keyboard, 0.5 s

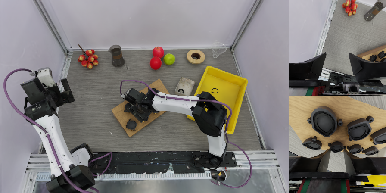R -24 888 401, -21 92 33, 66 -11 74, 49. L -395 698 404, -20 63 75, 95 -5 30, 84. Camera 951, -2 87 50, 100 2 0

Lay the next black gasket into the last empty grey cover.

R> d8 r58 s11
